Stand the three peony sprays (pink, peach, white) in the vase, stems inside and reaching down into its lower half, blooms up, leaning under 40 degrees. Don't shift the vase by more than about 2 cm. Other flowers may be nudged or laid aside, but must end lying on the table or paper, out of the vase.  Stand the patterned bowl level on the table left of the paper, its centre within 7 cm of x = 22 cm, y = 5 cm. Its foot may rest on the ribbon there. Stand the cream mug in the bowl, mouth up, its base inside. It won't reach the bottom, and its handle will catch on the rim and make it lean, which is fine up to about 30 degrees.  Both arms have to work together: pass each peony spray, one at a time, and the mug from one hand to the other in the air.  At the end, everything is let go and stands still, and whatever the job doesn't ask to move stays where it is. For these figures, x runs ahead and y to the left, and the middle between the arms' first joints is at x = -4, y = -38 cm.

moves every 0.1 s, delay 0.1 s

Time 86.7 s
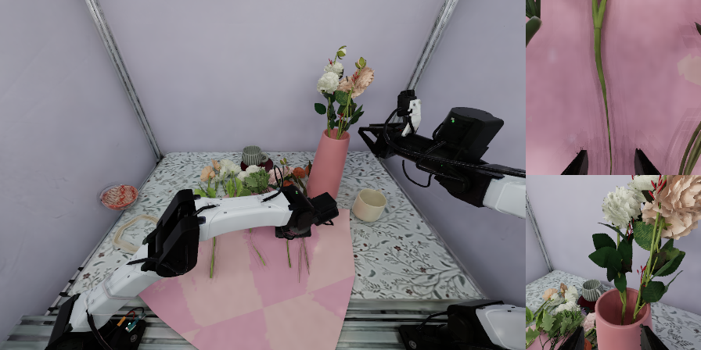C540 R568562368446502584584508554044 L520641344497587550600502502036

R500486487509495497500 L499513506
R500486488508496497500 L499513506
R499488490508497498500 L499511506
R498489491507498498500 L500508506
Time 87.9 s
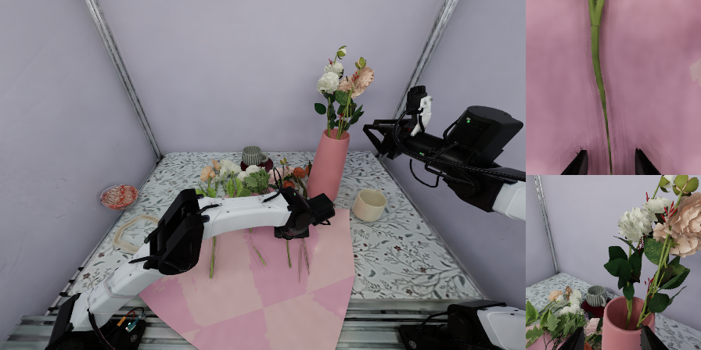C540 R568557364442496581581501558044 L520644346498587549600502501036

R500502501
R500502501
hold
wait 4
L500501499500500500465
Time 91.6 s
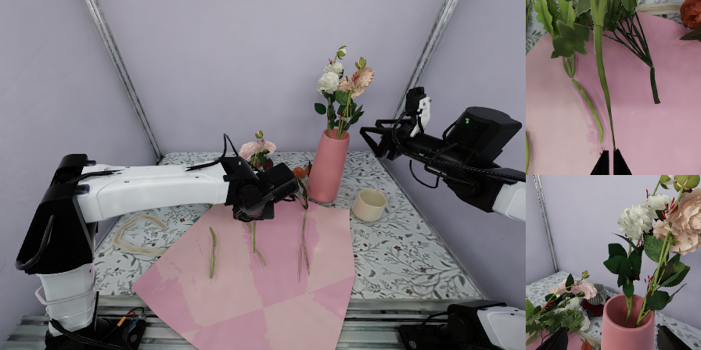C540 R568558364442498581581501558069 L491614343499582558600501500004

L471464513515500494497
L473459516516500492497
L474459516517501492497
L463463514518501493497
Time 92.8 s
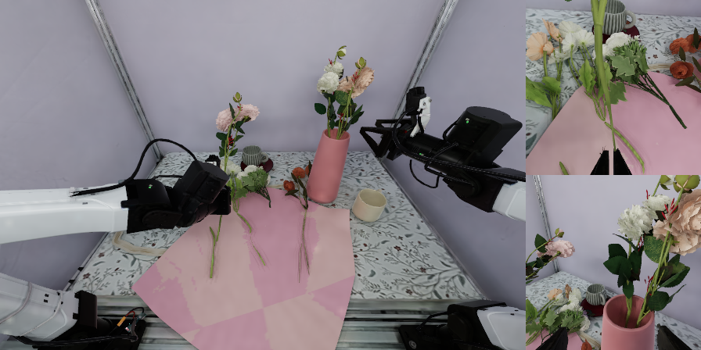C540 R568558364442498581581501558069 L473601349522553582598487482004

L536445527532510480497
R492495498501496501500 L536445526531511479497
R485491497501493501500 L537448525530512480497
R474485495502489502500 L536448522530513480497
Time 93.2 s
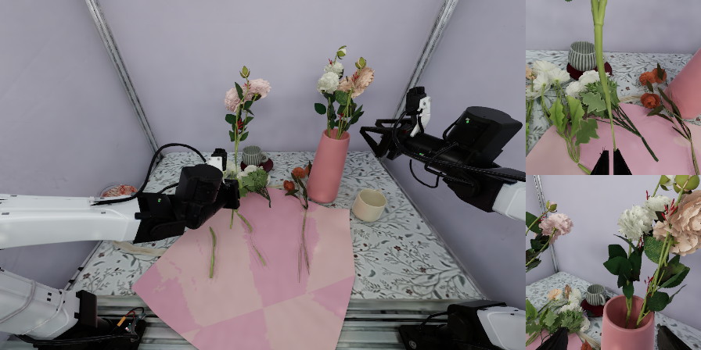C540 R567557365441497581581501559069 L483594356537528589592481467004

R466480492502485502500 L536445519530514480497
R457478489502482503500 L535445515530516480497
R455477488501480503500 L533445512530518481497
R467484491500485503500 L524450507524514484497
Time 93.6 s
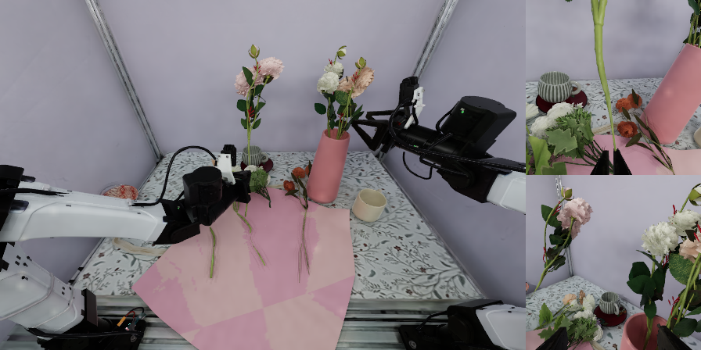C540 R557551363430493572572500570069 L492591361549509587586478454004

R467485491500485502500 L523451504524516486497
R466485490499485502500 L525449503525518487497
R459482489500482502500 L528450504527521487497
R456481489500482503500 L531450505528522487497
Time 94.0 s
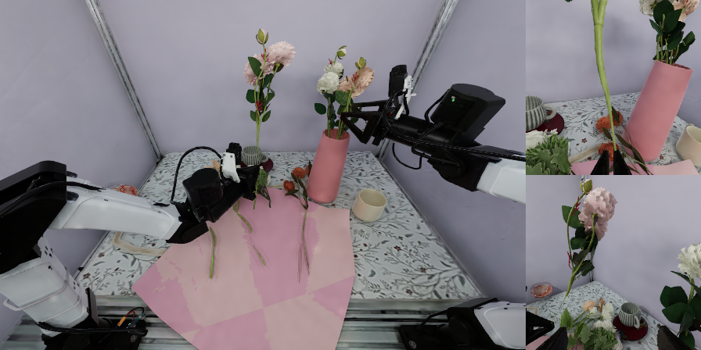C540 R546544361420490559559500581069 L499589363563493578576482437004

R458484492499484502500 L532445502530523486497
R460487495499486502500 L532440499531524485497
R462488498499488501500 L530440497531524485497
R464490500498490501500 L527443496531523486497
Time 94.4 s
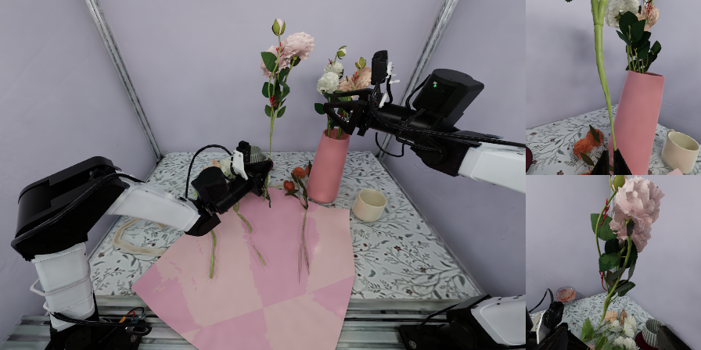C540 R533539361412488547547499588069 L508585367575476561560489421004

R466492502498493501500 L522449495528520487497
R467494504497494501500 L517454493525517489497
R470498506497496500500 L509459491519512491497
R472499510496499500500 L503463491515508492497
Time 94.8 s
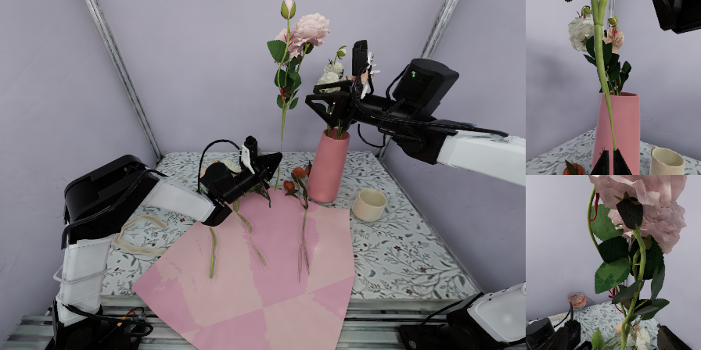C540 R524535362409486540541498591069 L514581367581465546548496413004

R475502511496501499500 L499466493512504493497
R476503512496501499500 L497468496510502493497
R478504512496502499500 L497470498509501494497
R480505512496502498500 L497471499509501494497
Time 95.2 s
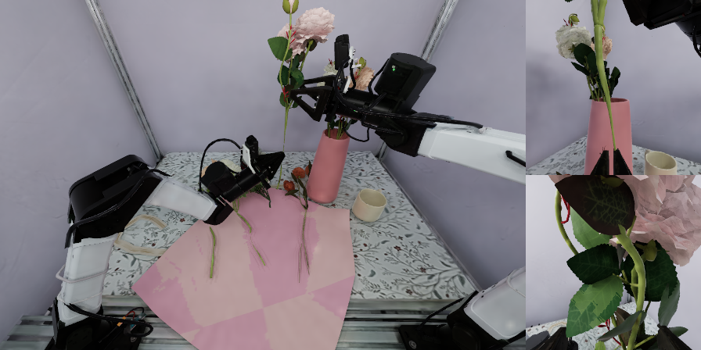C540 R516534365409485539539499592069 L515578365582461542545499411004

R486507509495502498500 L497474499508501494497
R488506508496502498500 L497482499506500496497
R489506507496502498500 L498493499
R489506506497502498500
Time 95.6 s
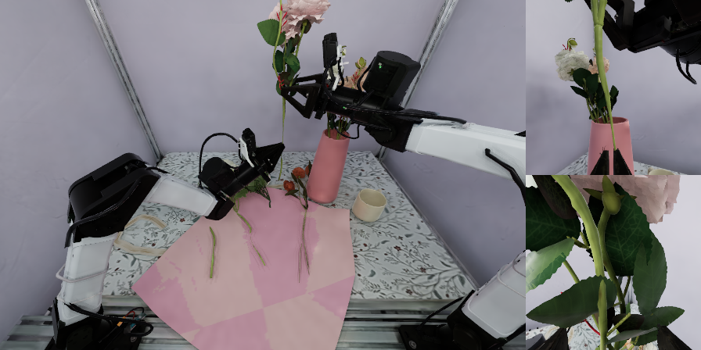C540 R513533367409485539540499592069 L514571365580454538545504411004

R489507506497502498500 L501503501
R489508505497502498500 L501503501
R490507506497502498500 L501503501
R490506506497502498500 L501503501
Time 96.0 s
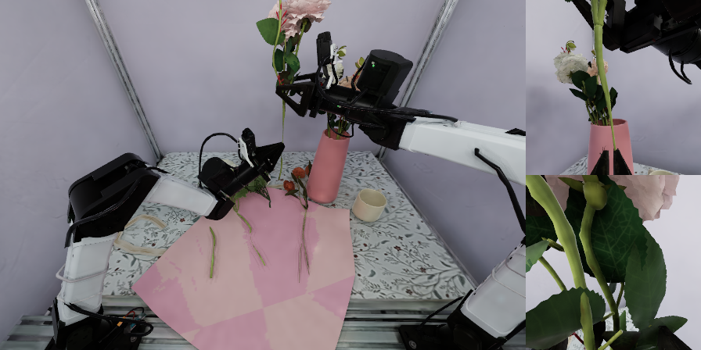C540 R510533368409485539540500592069 L514571365580454538544504411004

R490506506497501498500 L501503501
R492506505497501497500 L501503501
R494507503497501497500 L501503501
R496508502497501497500 L501503501
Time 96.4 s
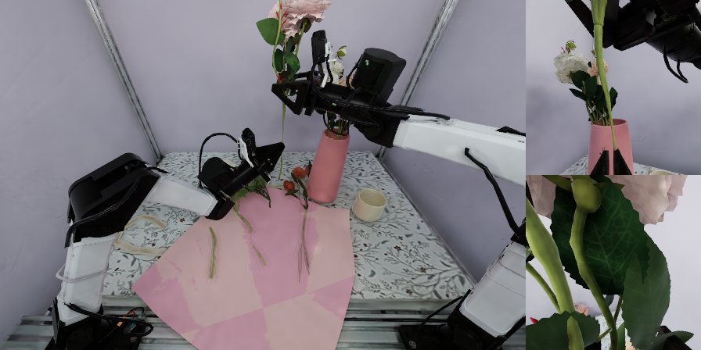C540 R508533369409485539540500592069 L514571365580454538544504411004

R496508501497501498500 L500503501
R497508500498501498500 L500503501
R497508501498501498500 L500502501
R497507501498501498500
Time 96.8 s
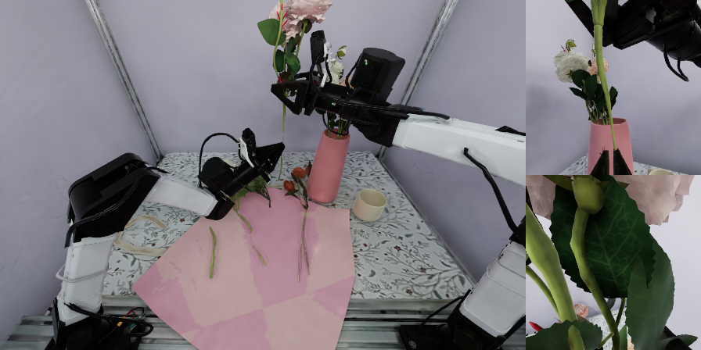C540 R508533369409486540540501592069 L514572365581455538544504411004

R498507501
R499505501
R500503501
R500502500
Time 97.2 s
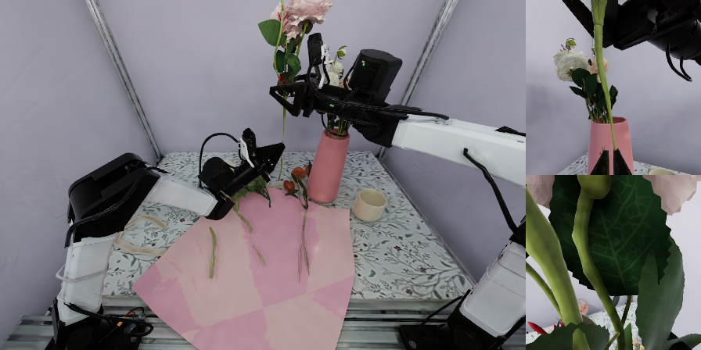C540 R508534369409488541541501591069 L514572365581455538544504411004

hold
hold
R500501500500500500460
R500501500500500500460
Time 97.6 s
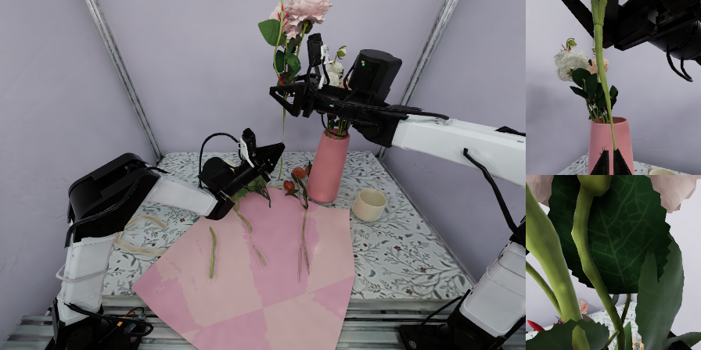C540 R507535369409488540540501591044 L514572366580455539545503411004

R500501500500500500460
R503499502500501500468 L500499497
R502500502500501500471 L500499497
R501500501500501500473 L500499497
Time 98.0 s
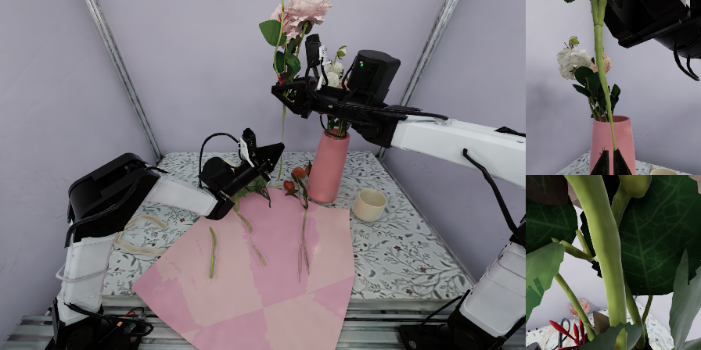C540 R507535368409489540540501592026 L514572366580456540546502411004

R501500501500500500474 L500499497
R501500501500500500474 L500499497
L500499498
L500499498
L500499498
L500499498
L500499498
L500499498
L500499498
L500499498
L500499498
L500499498
L500499498
L500499498
L500499498
L500499498
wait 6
L500499499500501500537
L500499500500501500537
L500499501499500500530
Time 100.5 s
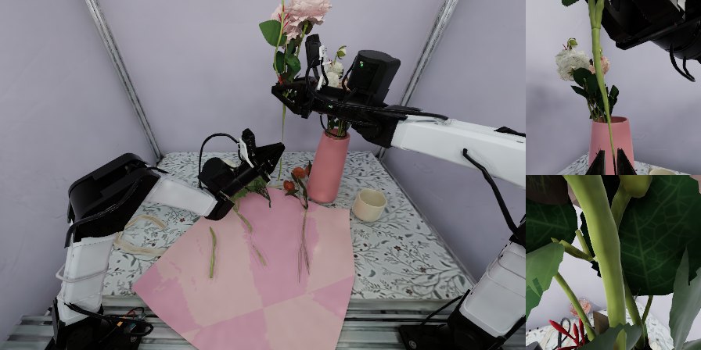C540 R507535369409489540540501591026 L514571364581453535543506410038

R497499497 L501505507496498501500
R495499494 L501507509495497502500
R495498494 L501507510495497502500
R497499496 L501507509495497502500
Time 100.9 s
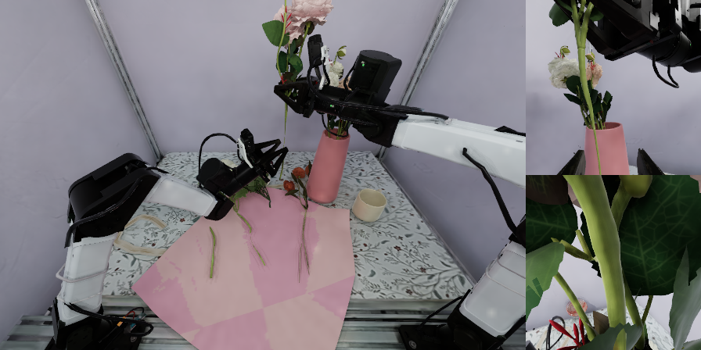C540 R508535370410489541541502591026 L514571364581453535542506410039

R498499497 L501505508496497501500
R498499497 L500503506497498501500
R505491494501502501490 L493500500
R514484493502505501490 L485499494
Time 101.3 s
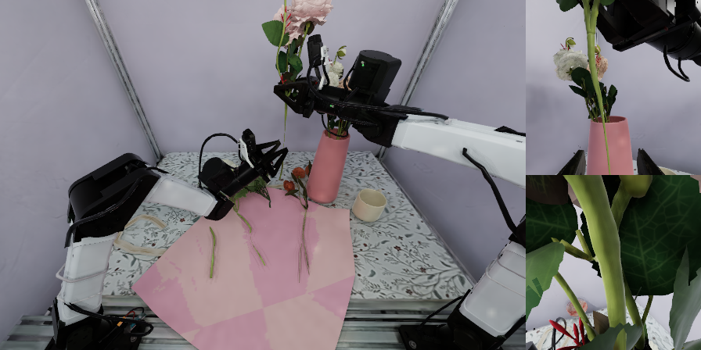C540 R508535370409489541541502591026 L514573365581456539544503410039

R525474490503509502490 L478498489
R535465486505511502490 L472491487
R538461484506512503490 L472481487504501497500
R540458483507512503490 L470477485505501497500
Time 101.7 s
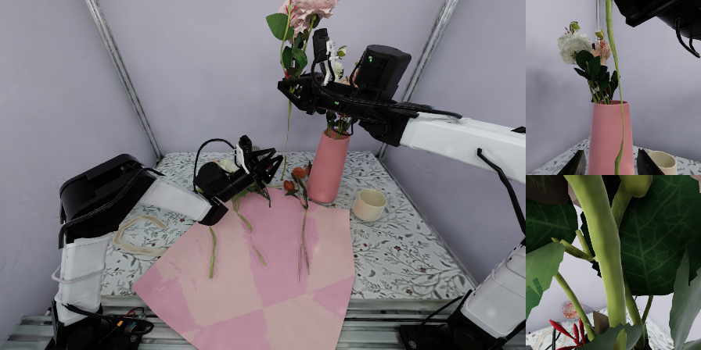C540 R514526366413485547548500588026 L508577364582461542546501411039

R541463487505514502490 L470479482504502498500
R538474493503513500490 L472482482503503499500
R538477495502514500490 L472484483502504500500
R539475494503514500490 L472486484502504502500
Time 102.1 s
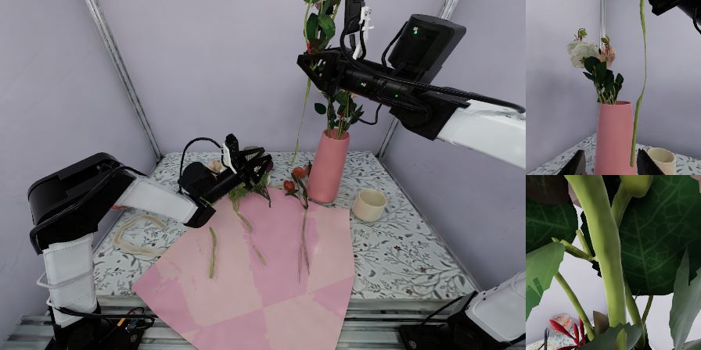C540 R522518363418481555556497583026 L501575361582462543547500412039

R534477494502512500490 L476490486501504503500
R538471492504513501490 L477492487499504506500
R541465490505514502490 L477495487497505508500
R535468492505512502490 L482499489497505508500
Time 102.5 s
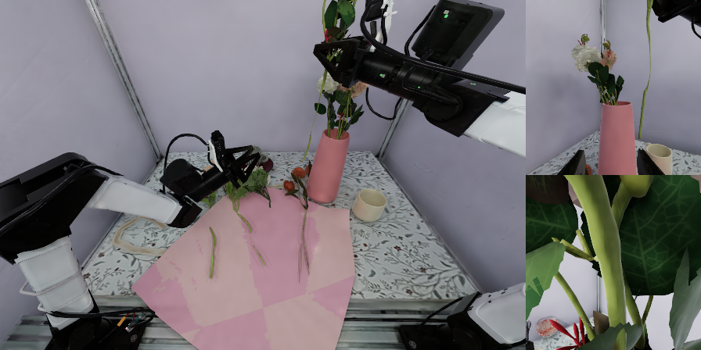C540 R530513362425481563565497576026 L493573359584466543546501411039

R538465493506513502490 L481501490496505509500
R541464496506515502490 L482504490496505510500
R544468503505517502490 L479509489494505512500
R546470508505519502490 L477506489494505512500
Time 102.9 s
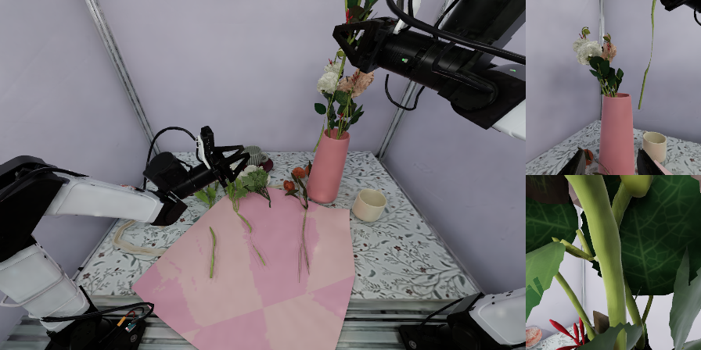C540 R539506363433477571574495568026 L487572357587475543545500411039

R543476511504519503490 L479505489495505512500
R539481514503519502490 L481508489495506512500
R535485516503517502490 L483512489494505512500
R532487518503516502490 L485514490494505512500
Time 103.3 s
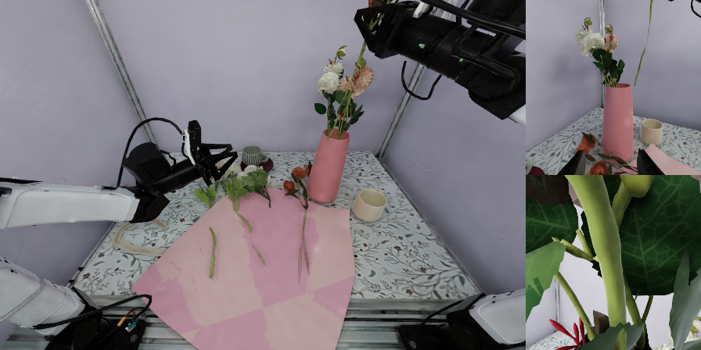C540 R549501367446474580584496554026 L479571356589484543544500410039

R524491515502512501490 L490512491496505509500
R520494516501511501490 L491511491497505508500
R518493513502509501490 L492509492497505507500
R517492510503508501490 L492507492498504506500
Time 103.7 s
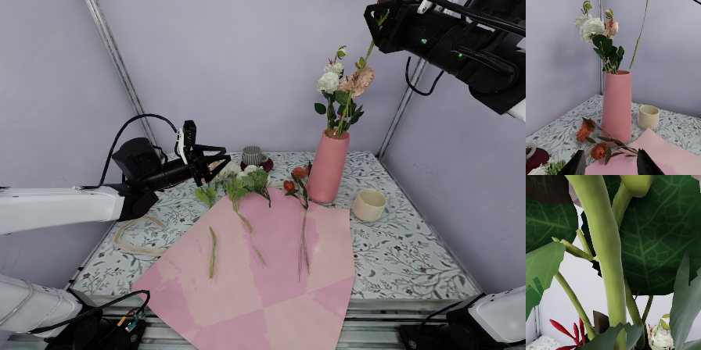C540 R553501372455473585589497546026 L476573355590494543543498410039

R517491509503508501490 L492503492500504505500
R515490507503507501490 L494501492501504504500
R515489507503507501490 L494501493500504504500
R514489505504506500490 L495500493501504503500
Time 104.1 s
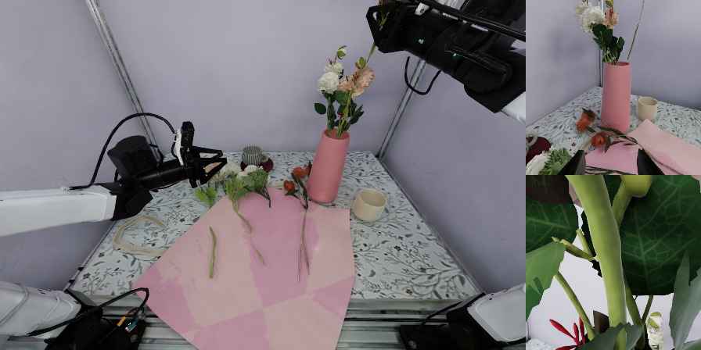C540 R556501375460474588591497541026 L474575355591499542542497409039

R514489505504506500490 L495498493501504503500
R514489505504506500490 L494496493502504503500
R513489504504505501490 L495496494502504502500
R511489503504504501490 L496494494503504501500
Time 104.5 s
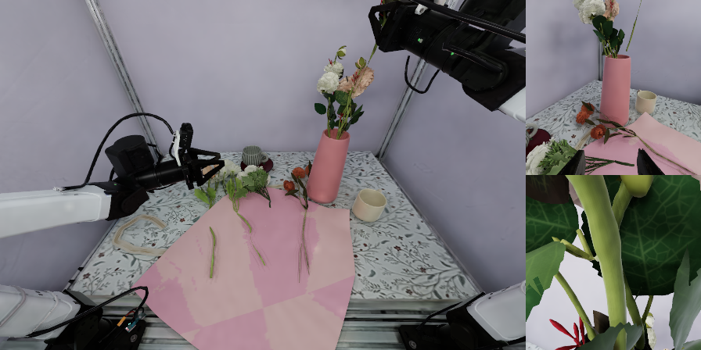C540 R558501377464474589593497537026 L472576354591502542542496409039

R509488500504503501490 L499493495503504501500
R507488499504502501490 L500493495503504500500
R507488498504502501490 L500491495504503500500
R507488498504501500490 L500489496505503499500
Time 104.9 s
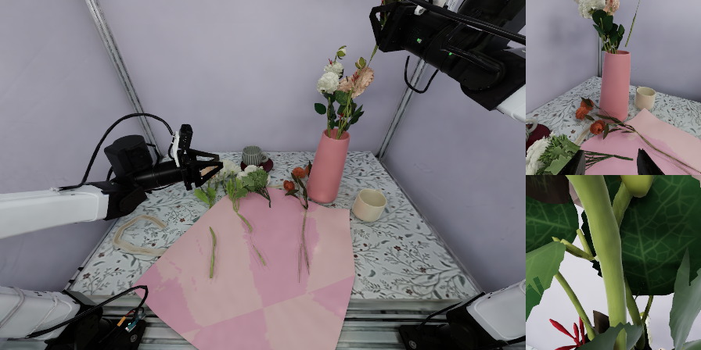C540 R559501377465474590593497536026 L471577354591504541541495409039

R506489498504501500490 L500489496505503499500
R504492498 L500491498504502499500
R500496499 L501493499503501499500
L501493500
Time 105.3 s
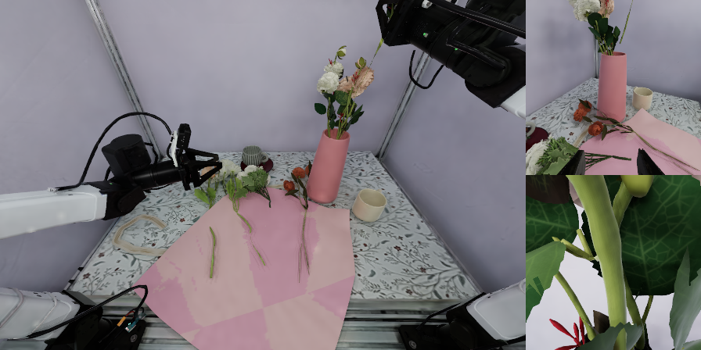C540 R561498377467470589594497534026 L471576352592503539539497408039

R498501500 L501494501
R498502500 L501495501
L500497500
hold
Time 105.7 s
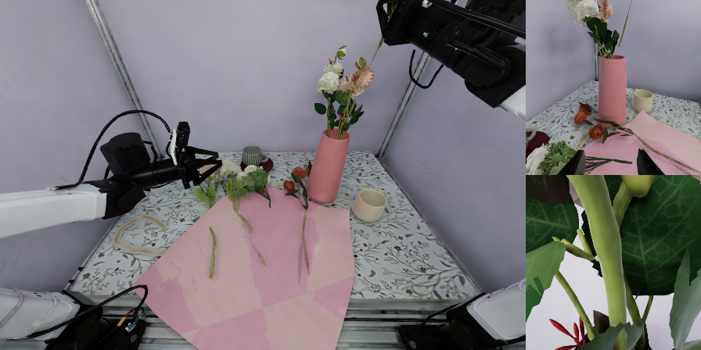C540 R561498377467470589594496534026 L471574353592501539539499408039

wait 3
L500502500
R499509501 L494505502498497502496
R499517503 L488509504496494505500
R498529505 L477515506493488509500
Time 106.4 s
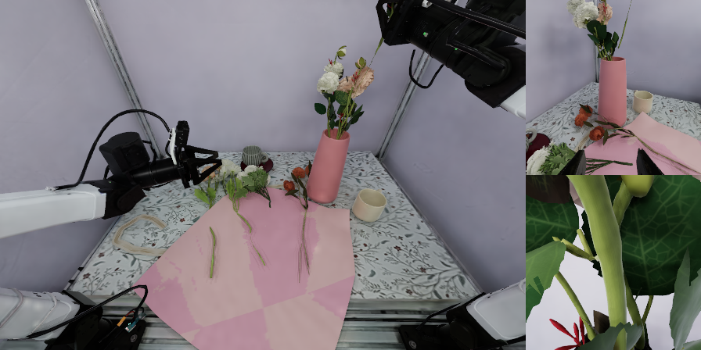C540 R560499377466470589594496534026 L471573352592501539539500408036

R498536504 L467524510489483512500
R500536500 L460532513486479515500
R501531496503500502490 L458539515484478517500
R502527494505500503490 L457545515481477518500
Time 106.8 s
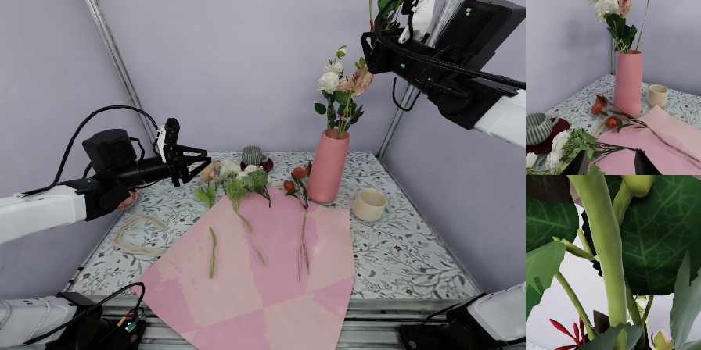C540 R559517382466476591594496534026 L460576355582514555556499417036

R502525494505500503490 L456546514481477519500
R502524495505500503490 L455542513482477519500
R502525496505500503490 L454539512483477518500
R502524496504500503490 L453537511483477518500
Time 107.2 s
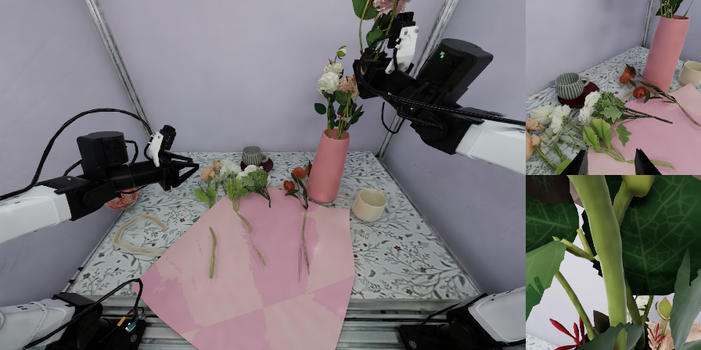C540 R559528383466476591594496534026 L449583358567531567571499429036

R502524495504500503490 L452537510483477518500
R502522496504500503490 L452537509483477518500
R501523497504500502490 L451536508484477518500
R501524498503500502490 L451537508484477518500
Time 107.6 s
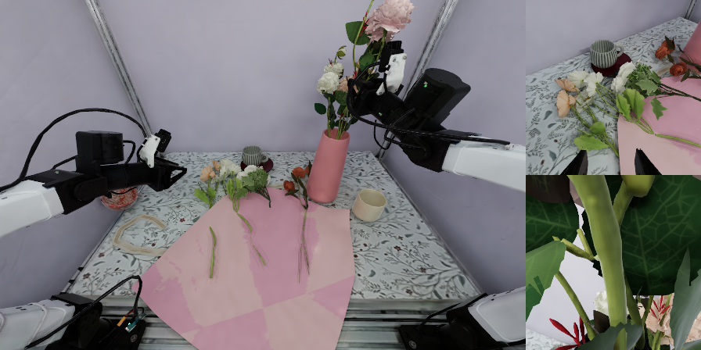C540 R559537383466475591594496534026 L437590362546547575584503446036

R500526500 L451538508483476518500
R500530502 L451538508483476518500
R499533504499500501490 L450536507483476518500
R499533504 L449534506484476518500
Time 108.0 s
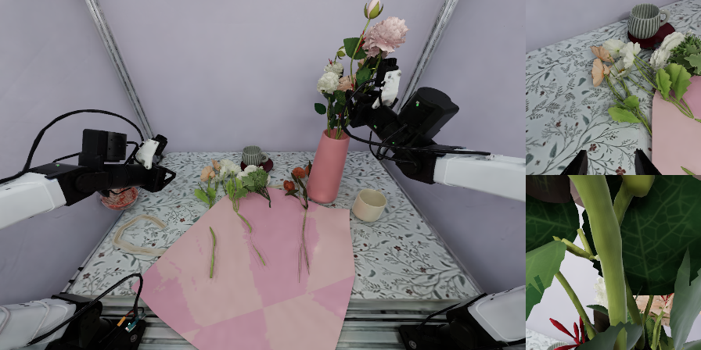C540 R558545384466474590594496534026 L425597365523562575592511463036

R500530504 L448533506484476518500
R500527503 L449533505484476518500
R500527503500500500490 L449532504484475517500
R501526502 L451530502485476516500
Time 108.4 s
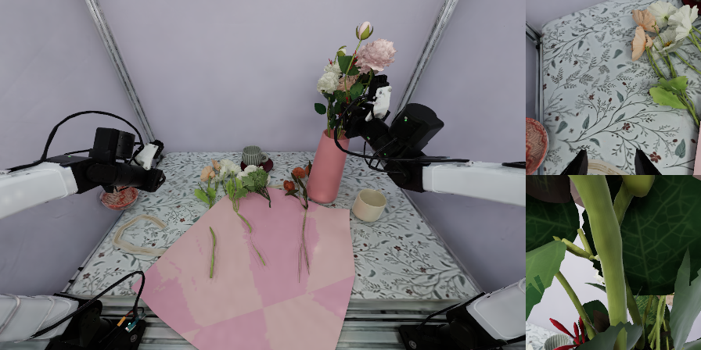C540 R558552385466475591594496534026 L412605368497572569595523480036

R501525502 L452528501486476515500
R501523501499500500490 L455525500487478514500
R501522502 L458523499488479514500
R502518501 L469518497490484510500
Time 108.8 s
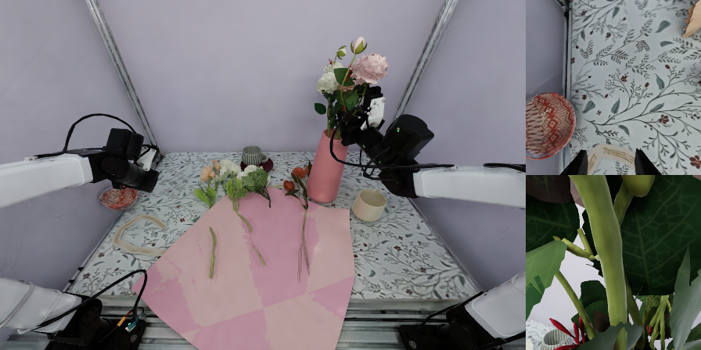C540 R557558386466475590594496535026 L400611371474577558593535496036

R502517500 L472516495491485509500
R502517500 L474514495492487508500
R502516500 L476513496492488508500
R502516501 L477515495492489507500
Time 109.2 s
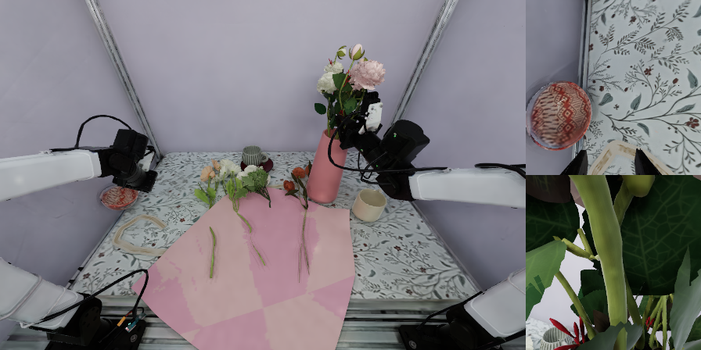C540 R557561387465474590594496535026 L395613371464577553591541502036

R502515500 L480514494492490507500
R503515500 L481513494493490506500
R503514500 L483511494493491506500
R502515500 L483511494493491505500
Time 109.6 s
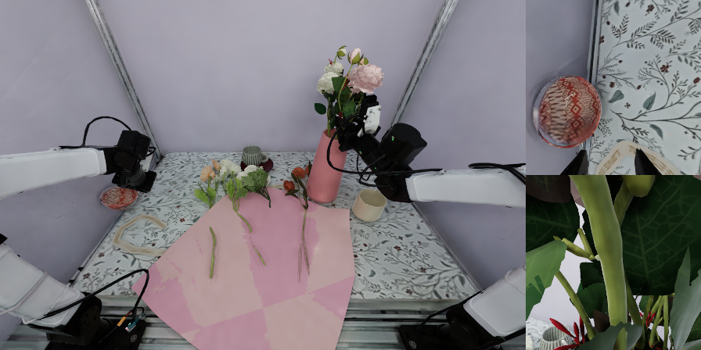C540 R557562387465474590594496535026 L392615372459577549590544506036

R503516501 L483512494493491506500
R503516500 L484512493493492505500
R503515500 L486511492494493505500
R503512500 L489509492495494504500
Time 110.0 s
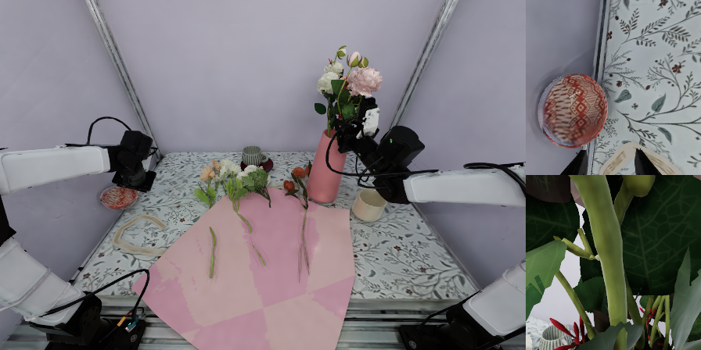C540 R557564387465474590594496535026 L390616372455577546588546508036

R503510500 L490508492495495503500
R503510500 L491508493495495503500
R503510500 L492508493495496503500
R503510500 L493507493496496502500
